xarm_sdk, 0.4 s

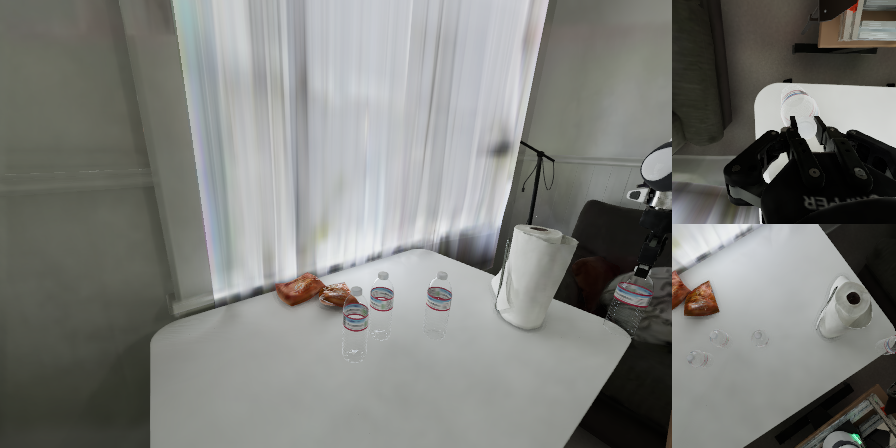R 220 -384 219, 2 0 -100, 0 100 0, 28. Camera 172 626 533, 77 -56 -30, -58 -81 1
arm.set_servo_cartesian([219.6, -383.6, 218.7, 179.8, 1.1, -179.8])
arm.set_gripper_position(274)

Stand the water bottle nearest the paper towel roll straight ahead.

arm.set_servo_cartesian([218.6, -389.6, 227.3, 180.2, 0.3, -180.1])
arm.set_gripper_position(0)
